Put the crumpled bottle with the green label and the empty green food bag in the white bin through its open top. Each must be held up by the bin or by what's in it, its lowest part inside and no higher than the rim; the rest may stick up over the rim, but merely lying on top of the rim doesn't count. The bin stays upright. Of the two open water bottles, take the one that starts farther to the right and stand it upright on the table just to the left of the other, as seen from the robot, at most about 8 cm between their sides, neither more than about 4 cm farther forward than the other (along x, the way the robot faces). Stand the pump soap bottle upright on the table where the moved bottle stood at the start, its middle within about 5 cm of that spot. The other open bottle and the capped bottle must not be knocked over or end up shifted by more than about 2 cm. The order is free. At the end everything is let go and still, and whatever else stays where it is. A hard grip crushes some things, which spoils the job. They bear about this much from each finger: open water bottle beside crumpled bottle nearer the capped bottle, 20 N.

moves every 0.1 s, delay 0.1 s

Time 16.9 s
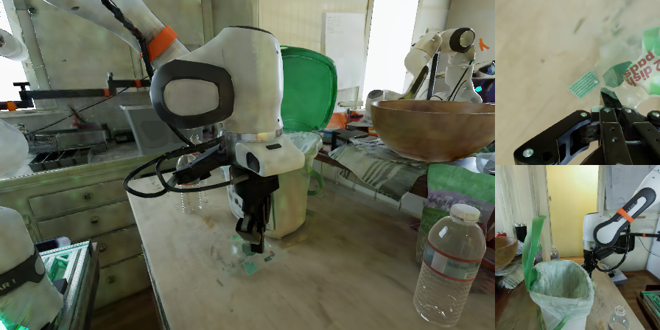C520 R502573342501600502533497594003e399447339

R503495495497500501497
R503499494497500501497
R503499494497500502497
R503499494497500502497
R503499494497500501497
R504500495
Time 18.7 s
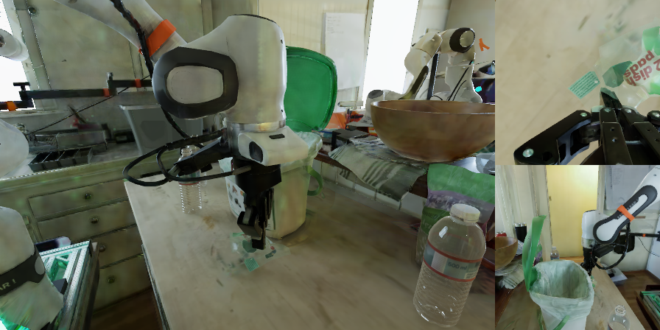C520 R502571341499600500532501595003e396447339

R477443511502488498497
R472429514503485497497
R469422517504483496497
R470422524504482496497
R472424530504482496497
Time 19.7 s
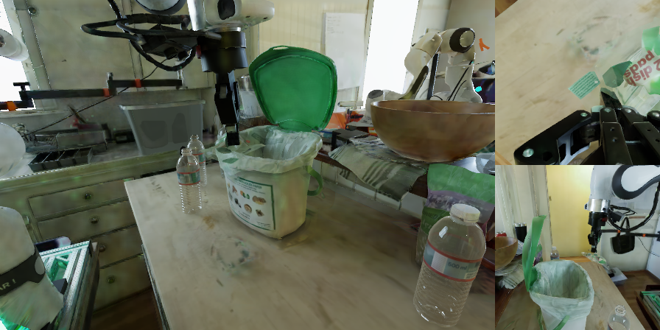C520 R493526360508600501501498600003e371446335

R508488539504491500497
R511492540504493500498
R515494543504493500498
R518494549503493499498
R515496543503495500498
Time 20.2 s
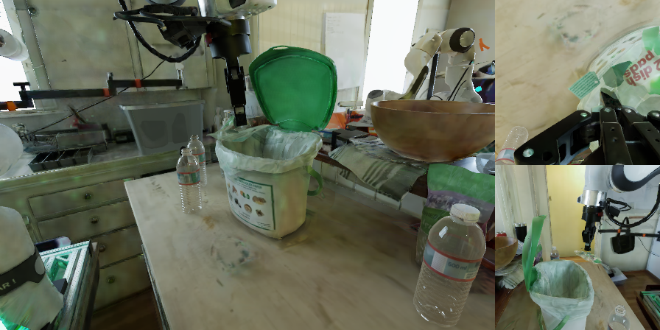C520 R497521373510599502492499600003e375446337

R518497544503495499498
R520497546504495499498
R520497544504496498498
R521499545504496498498
R520501544503495497498
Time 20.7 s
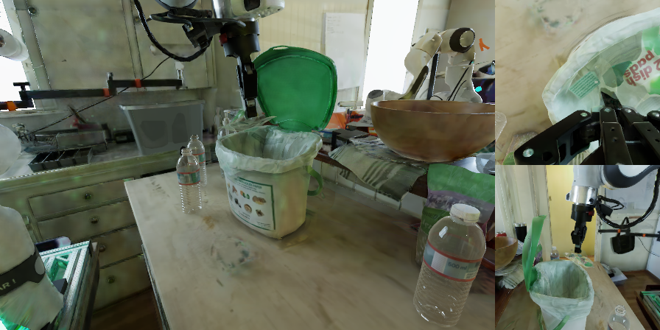C520 R502520386512599502487500599003e382445341

R517511536503496498498
R514520527503496498498
R511533518502498499498
R509542513
R505544510502499500498
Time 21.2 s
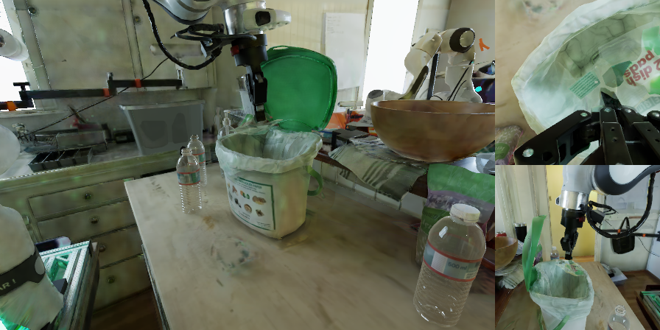C520 R507527394513599503484499599003e389446344

R503547509
R502548508502499500498
R501548508
R501550508502499500498
R501551508
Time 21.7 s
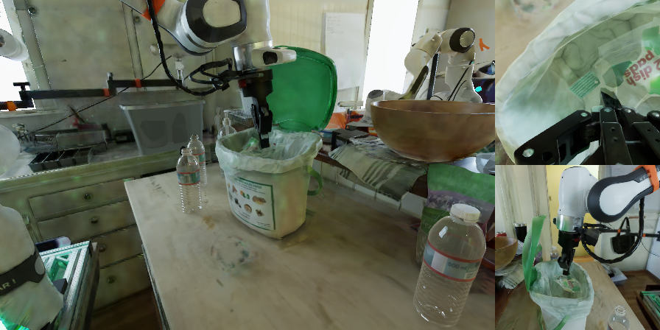C520 R509544395511599503484499599003e396447346

R501548508502499500498
R501548508
R501544507501499500498
R500537507
R500532506
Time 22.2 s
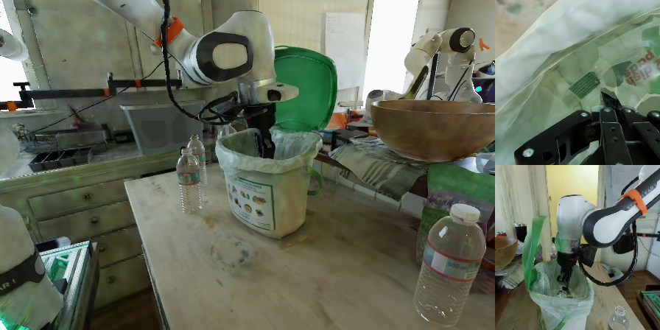C520 R510561396508600503483499599003e404449349

R500527505
R499523504501500499498
R499519504
R499516504
R499511504
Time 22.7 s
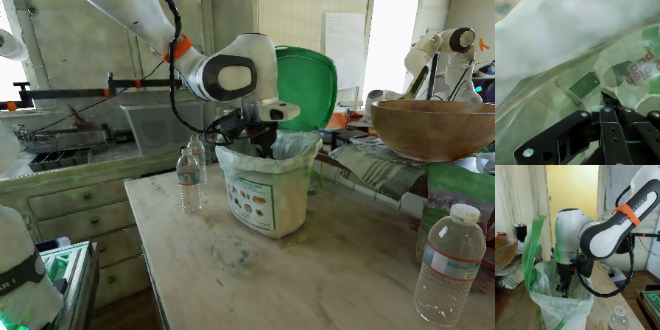C520 R511569397507600503483498599003e409450351

R499510504
R499510503
R499511503
R498512503
R498511503
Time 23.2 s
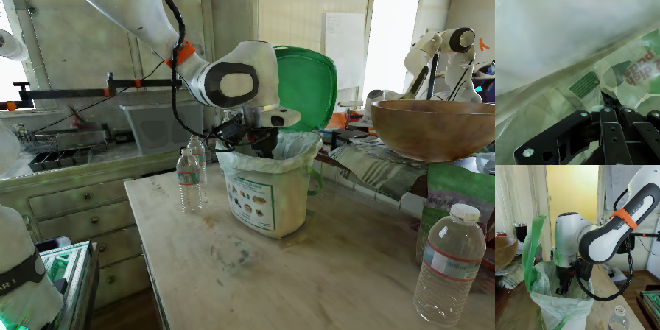C520 R511572397507600503483498599003e411451351

R498508503
R498505502
R497503502
R497502502
R497502502
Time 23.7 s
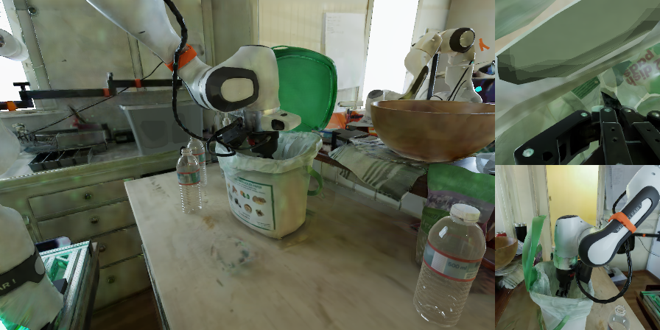C520 R511574398507600503483498599003e411452352

R497502501
R497500500
R498499498
R499497498
R499497498
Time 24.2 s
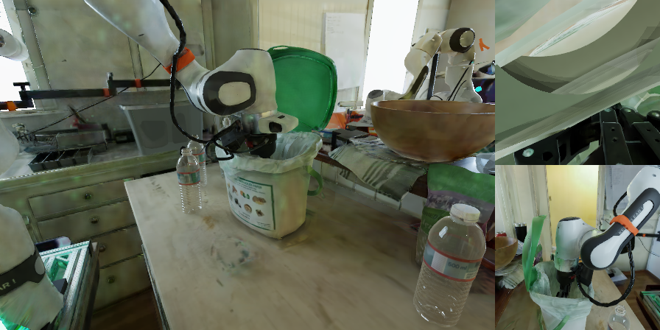C520 R511575398509600504483498599003e411451352

R499497499
R499497499
R499498499
hold
hold
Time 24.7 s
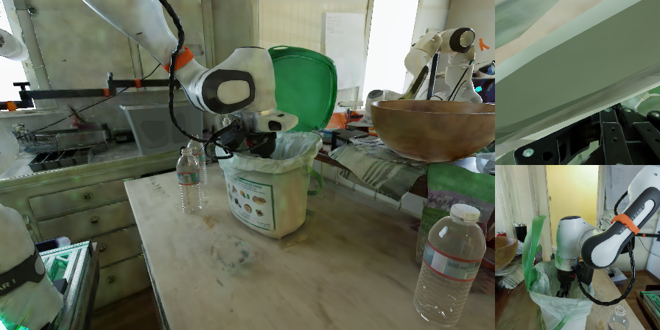C520 R511574398509600504483498599003e411451352

hold
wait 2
R500501500500500501526
R500501500500500501526
R500501500500500501524
R500501500500500501515
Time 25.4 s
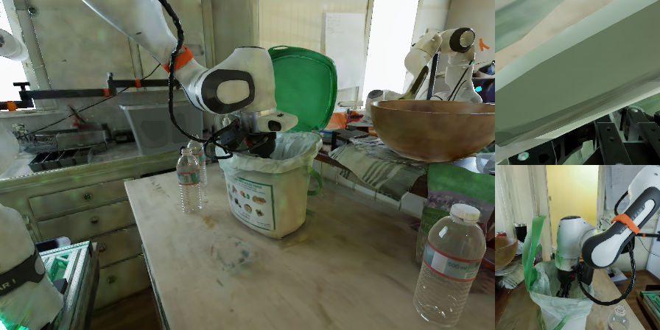C520 R510574398509600504483498599023e410451352

R500501500500500501506
hold
hold
hold
hold
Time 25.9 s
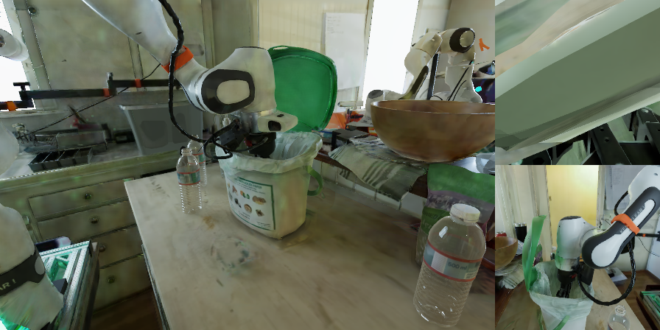C520 R510574398509600504483498599029e410451352

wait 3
R501489501
R500478500
R499458499501500499500
R496441498501500498500
R493427496501500497500
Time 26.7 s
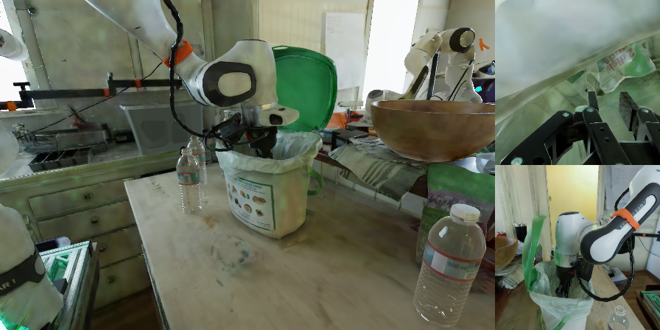C520 R511567398509600503483498599029e407450350

R491420495501500497500
R490420495502500497500
R490424495502499497500
R491436496502499497500
R493446497
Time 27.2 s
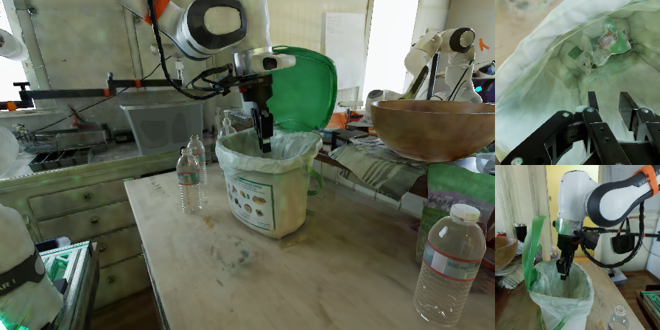C520 R509538396513599504484499599029e394446345

R497462494501495498500
R501475491501491497500
R512486480501485496500
R520492471501482496500
R520496474501484496500
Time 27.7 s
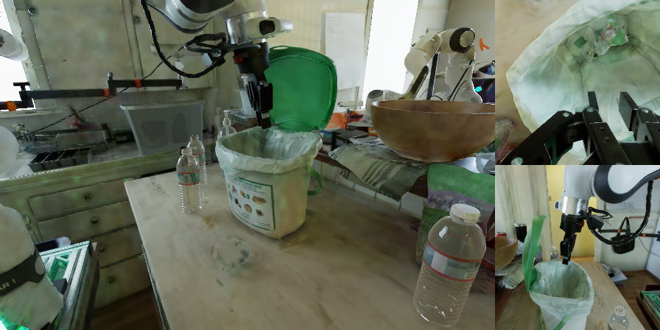C520 R510527391516599505473500596029e389446343

R527498475501484496540
R532499477501483495540
R535501480501483495540
R542503479500482495540
R547505480499481496531
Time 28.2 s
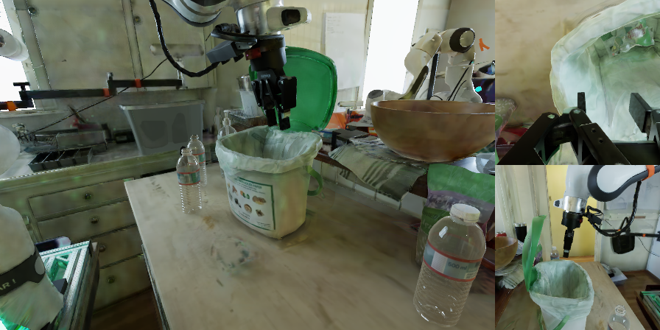C520 R518527379518598507454502589058e392446342

R548505482499482496522
R551505482500482495513
R552505482500482495500
R552505481500482495500
R553505481499482495500
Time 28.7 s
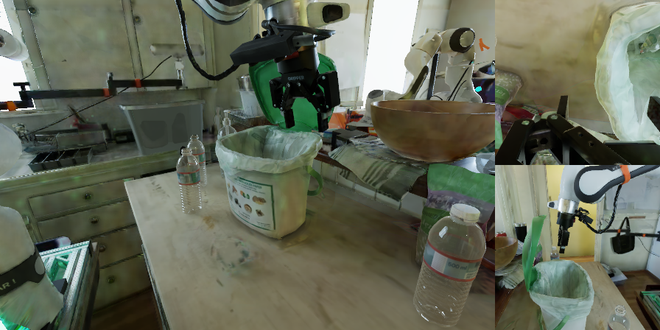C520 R532528370519598509436506576080e402448343

R554505480499482495500
R554505481500482495500
R555506480500482495500
R555506479500482495500
R555506479500482495500
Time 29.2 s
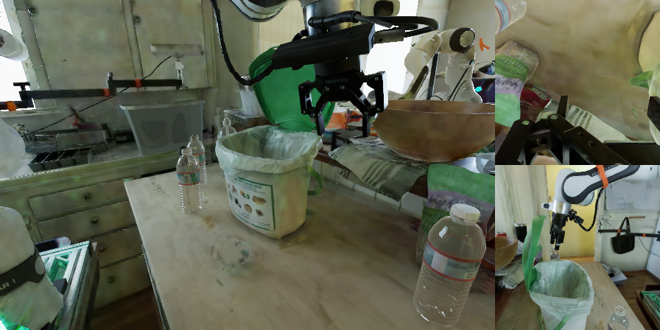C520 R547529361522597512421510560080e414452344

R555505479500482495500
R555505480500482496500
R554505480500482496500
R555505481500481496500
R554505483501482496500
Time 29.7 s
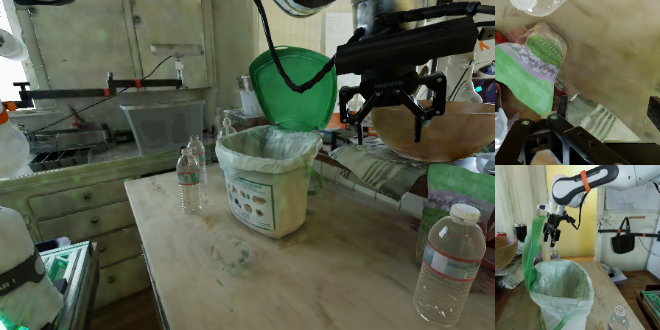C520 R563531352523596515410515542080e427459343

R550505486501484496500
R540504491501489497500
R535503493502490497500
R530502495502491497500
R528501495502492497500
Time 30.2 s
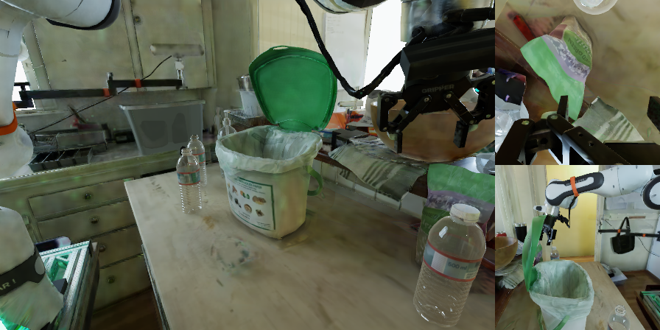C520 R575532347523596517406518528080e439468341

R525501495502493497500
R523501496503494497500
R518502498503495498500
R517502498503496498500
R517502497502496498500
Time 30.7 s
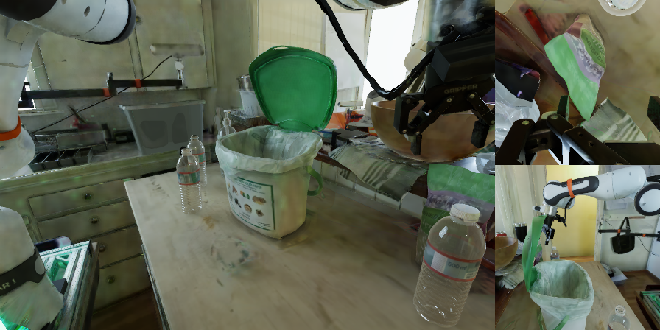C520 R579532345523595519404519522080e444473339

R517501497502496498500
R517502496502496498500
R515502497503497498500
R512502498503497498500
R510502499503498498500
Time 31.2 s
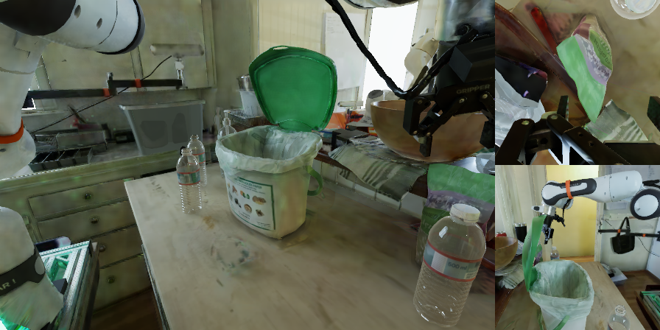C520 R582533344523595520404519519080e446476339

R508501500503498498500
R507501501503499498500
R507501501502499499500
R506501500
R505501499
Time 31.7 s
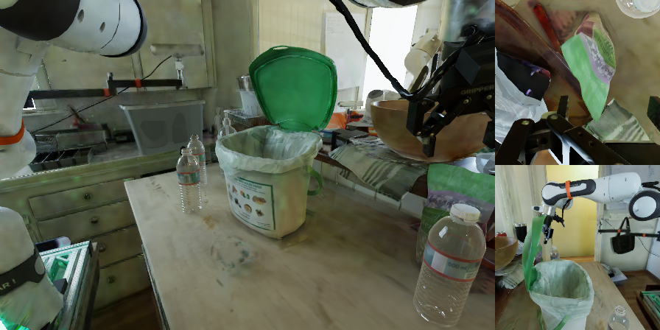C520 R583533344524595521404520518080e448477338

R503501500
hold
hold
hold
hold
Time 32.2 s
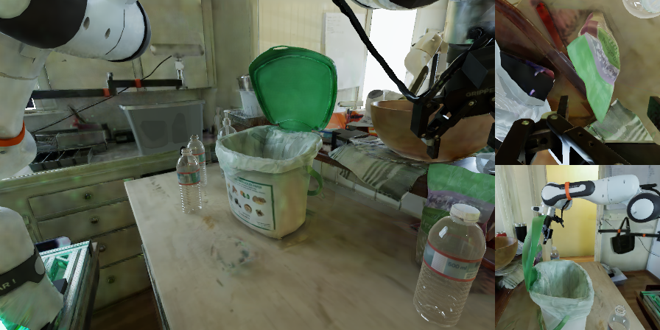C520 R584533344524595522404520518080e449479337

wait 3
R500505500503498499500
R501509500506496499500
R503516501507495499500
R504522501508495499500
R506528505505497499500
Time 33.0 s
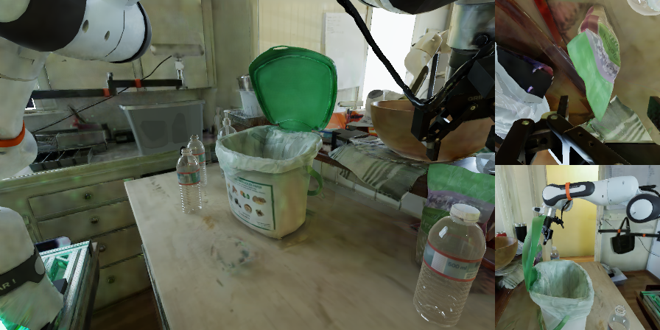C520 R585536345523593529403520515080e450480336

R508532509503498499500
R509528510
R509523510
R507514505
R505507502
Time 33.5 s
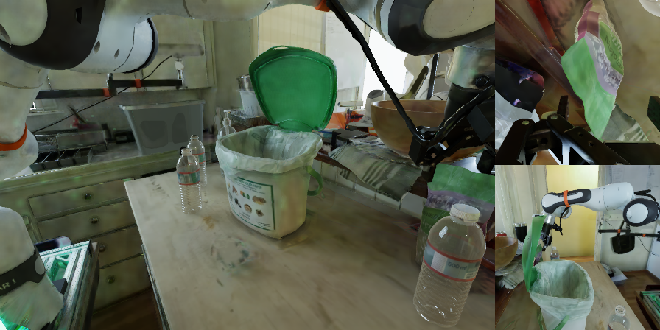C520 R586545347521592532403518513080e452484335

R504502501
R504500501
R504500501500501497460
R504500501500501497460
R502502501499501498460
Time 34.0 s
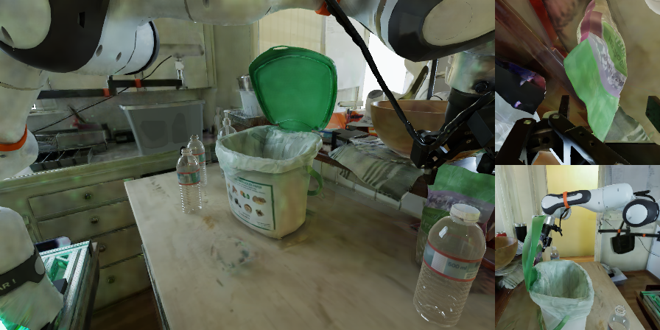C520 R588545347523592532403520514068e452484335

R499502501499500500460
R497502501499500500460
R497500500499500500460
R497499499499500500461
R496498499500500500471
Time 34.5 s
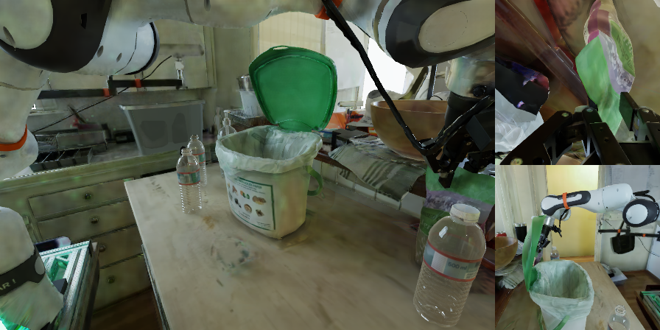C520 R588546348524592532403521514021e452484335

R497498499500500500479
R497500499500500501490
hold
hold
hold
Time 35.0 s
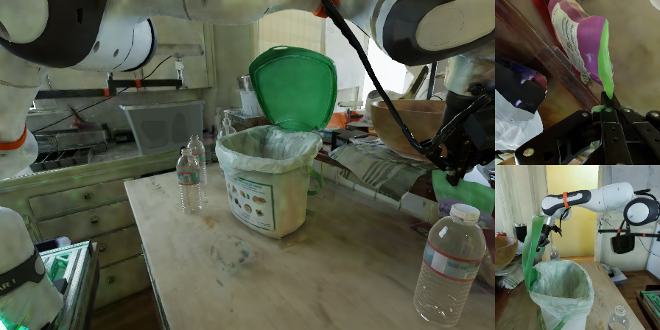C520 R587546347524592532403520514002e451483336

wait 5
R492495502499498502499
R484490504499496504499
R472484508499495505499
R464480511498495505499
R465482510498496504499
R458479512498496503499
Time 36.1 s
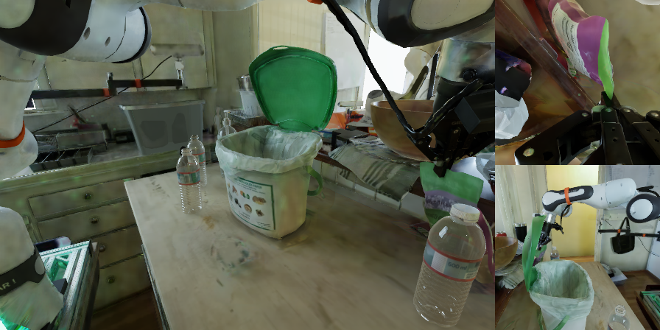C520 R580541351518593533402516510002e447478336

R451477512497496503499
R449474511497496503499
R448472510497496502499
R455475507496497501499
R462480504496498501499
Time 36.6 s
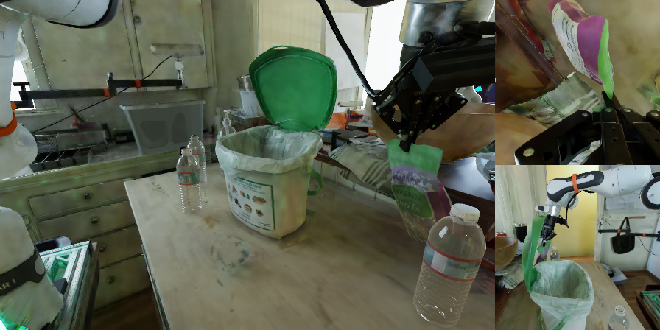C520 R566530355515593534401513506002e437466338

R475490502496498501499
R485498500497499501499
R493503499497499500499
R497505499497499500499
R500504499497499500499
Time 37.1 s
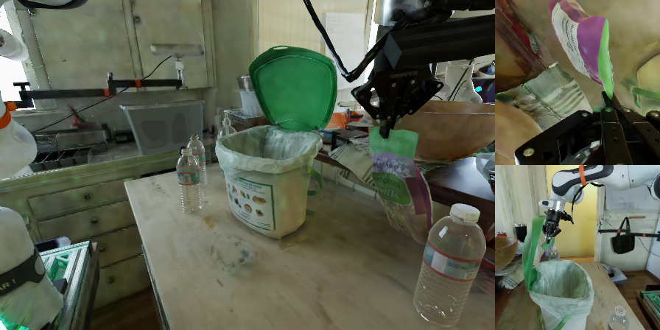C520 R559527356513593533401512506002e430461338

R501502499497499499499
hold
R502500500
R503499500
R503499499
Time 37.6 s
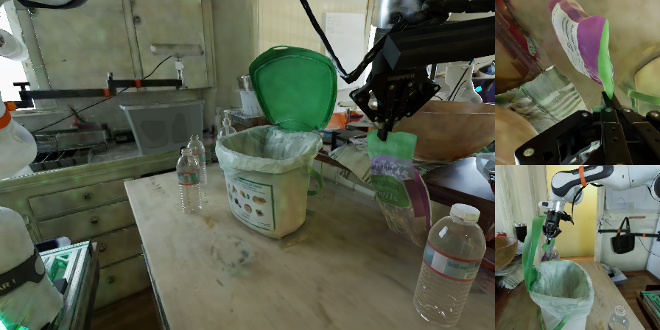C520 R559527356513594531401512504002e430460339

R502500499
hold
hold
hold
hold
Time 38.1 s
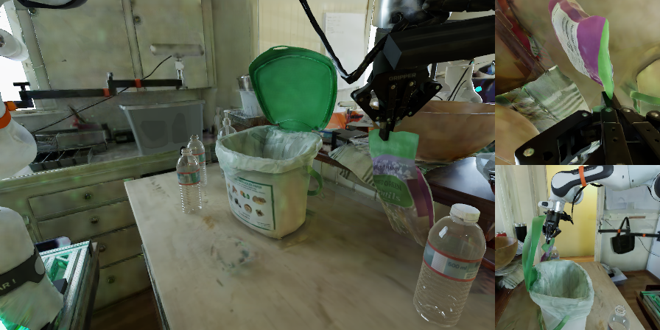C520 R559527356514594531401513504002e429460339

R493491501
R487483503
R475468505
R464457507500502501499
R453447508499502502499
R446442508499503502499
R444441510499503503499
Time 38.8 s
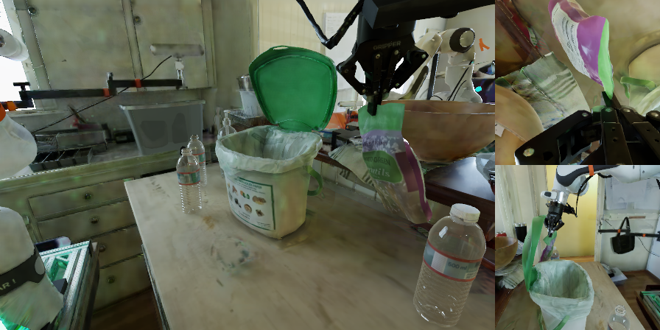C520 R550512358516594530401515505002e419454339

R443443511499503503499
R445446514499503503499
R447448517499503504499
R447452524500503505499
R448455529501503505499
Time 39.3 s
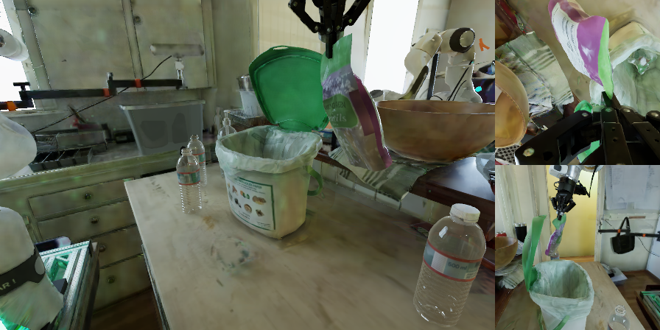C520 R531489364515594529401514507002e403448340

R453465532501503506499
R458474532502503507499
R463481532502502507499
R475490522502502506499
R477494526503502507499
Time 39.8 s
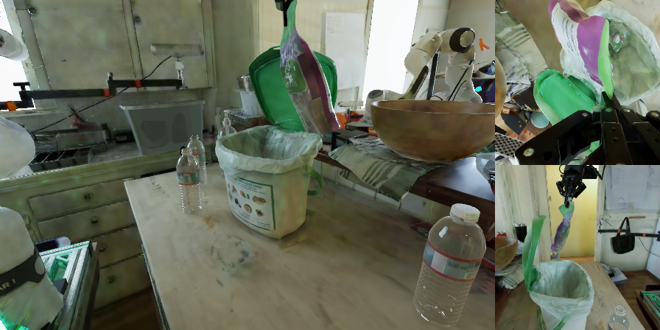C520 R516478376512595529401509509002e394446342

R475496530504501508499
R471496538506501509499
R477495531506501507499
R477496533506501507499
R476497536507501508499
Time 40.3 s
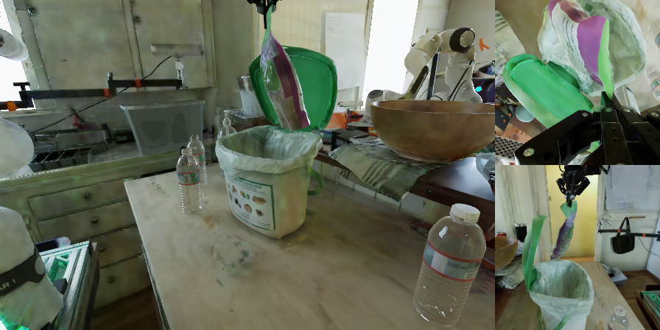C520 R509478386506595531401503510002e392446343

R478498536507501508499
R479500536507501509499
R481502536507501509499
R485511528507501508499
R490518520507501507499
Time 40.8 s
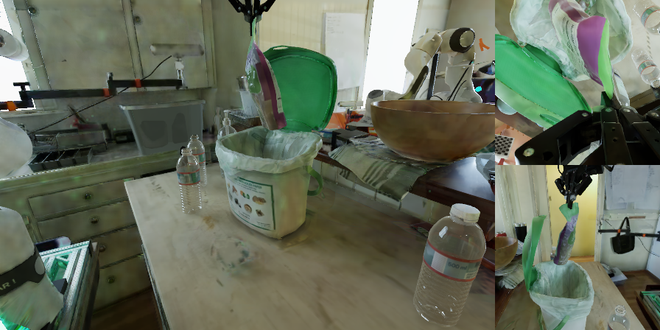C520 R502480398499593536401495511002e390446343

R494529512507502505499
R498537508506502503499
R498535507506501501499
R497536506506500500499
R497537506506499499499
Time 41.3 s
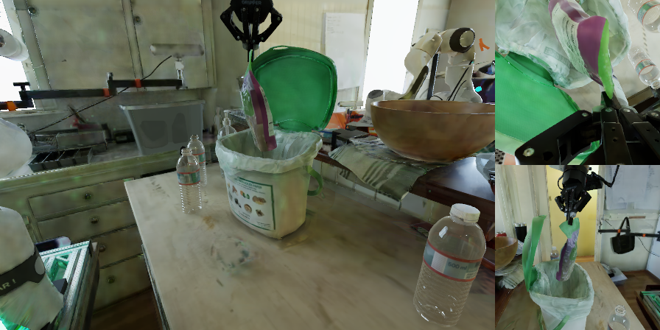C520 R502494399496592538401490513002e389446343

R497536506506499499499
R497538506506499499499
R497539506507499499499
R498536507507499499499
R498535507507499499499
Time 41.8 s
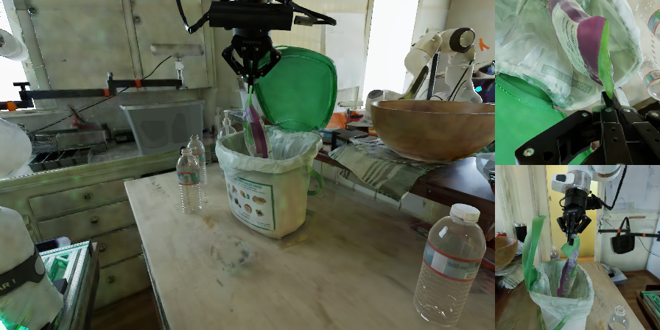C520 R501512399496591540401490513002e387445343

R499531507506499499499
R499524507506499499499
R500519507506500499499
R501514507506500499499
R502511507506499499499
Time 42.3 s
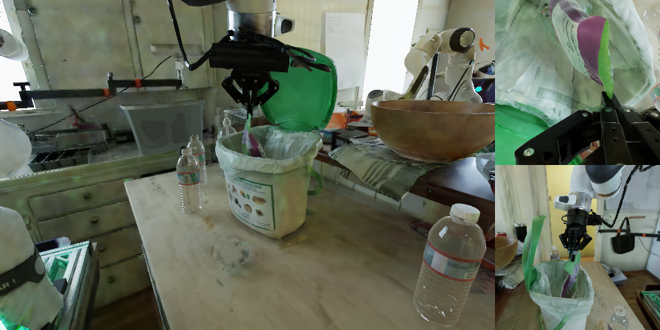C520 R500524399497591542401490513002e387445343

R502508508505499499499
R503505508505499499499
R504501509505499499499
R504500509505499499499
R505500509506499500499
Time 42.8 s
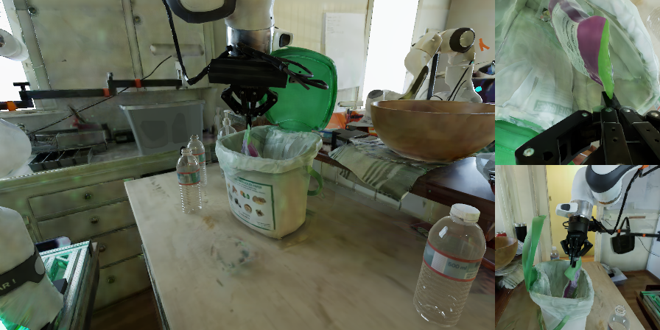C520 R500529399497591542401491513002e387445343

R505501509506500500499
R505502509506500500499
R506500509505499500499
R506498509505499500499
R506497509505499500499
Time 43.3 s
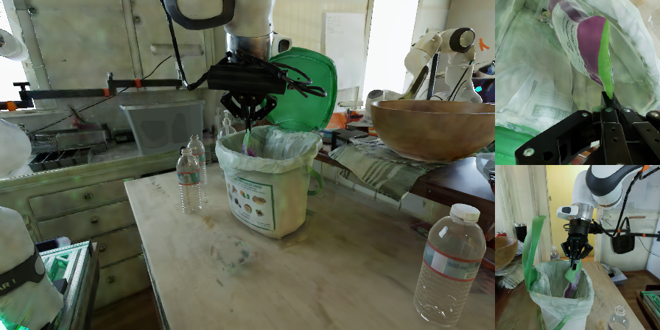C520 R499531399497590543401491513002e387445343

R506497509505499500499
R506497509505499500499
R506497509505499500499
R506498507504499500499
R506498505
R505498504
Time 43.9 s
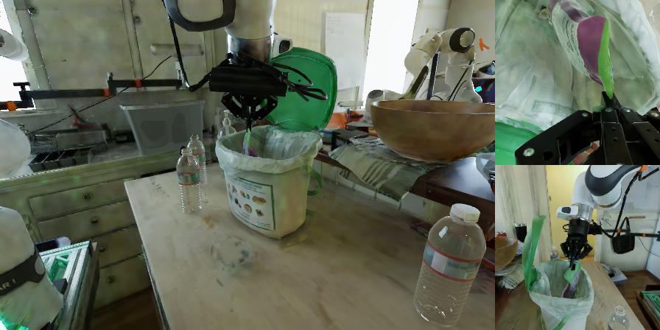C520 R500531400497589546401490512002e387445343

R504497503
R504498503
R503498502
R502499500
hold
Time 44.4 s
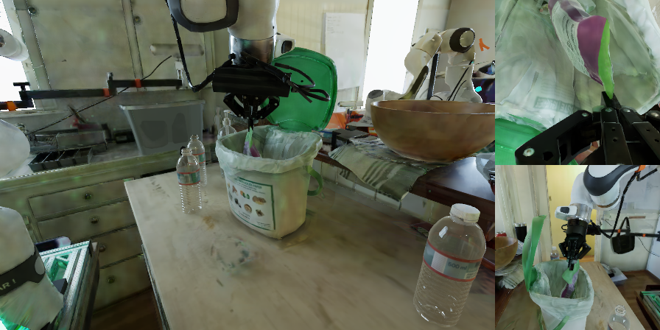C520 R501530401497588547401491511002e389446343

hold
R499499499
R499499499
R498499499
R498500499
R498500499
R498500499
R498500499
R498500499
R498500499
R498500499
R498500499499501500528
R498500499499501500528
R498500499499501500527
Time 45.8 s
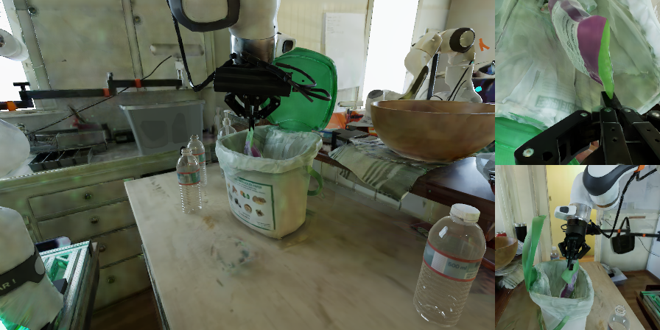C520 R501530401497588547401491511012e389446343

R498500499499501500518
R498500499499501500508
R498500499
R498500499
R498500499
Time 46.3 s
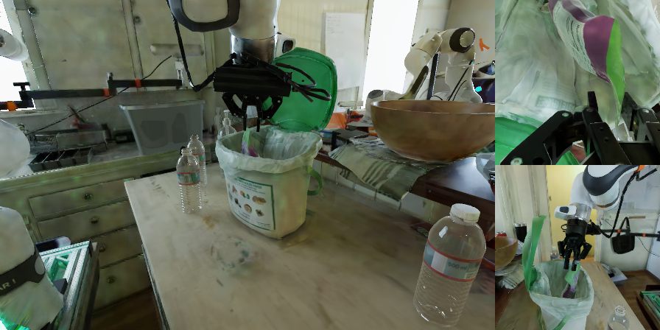C520 R501530401497588547401490512029e389446343

R499500498
R499500498
R499501498
R500501498
R500491499
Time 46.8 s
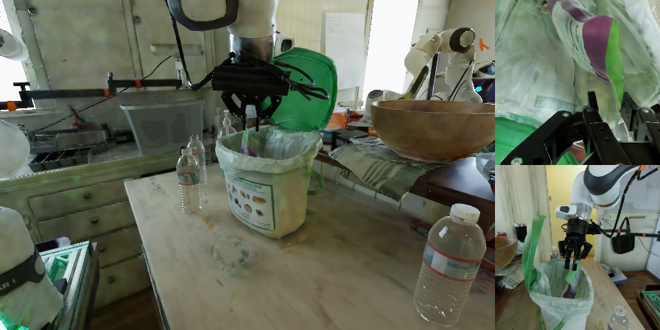C520 R501530401497589546401490512029e388445343

R501481499
R501467499499499500500
R501457500
R500458500
R499463499
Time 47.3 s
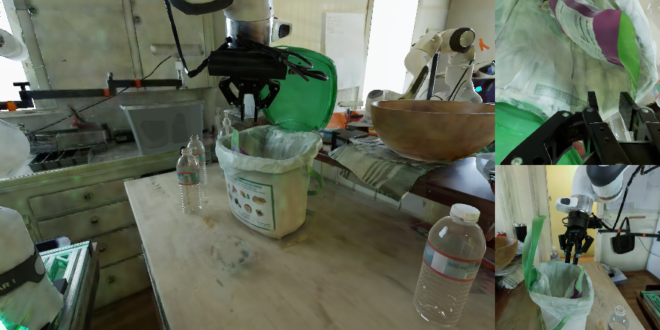C520 R500521401498589545401492512029e385445343

R489478497501500500500
R479489496502500499500
R467498495503500499500
R456503495504500498500
R455504497505500497500
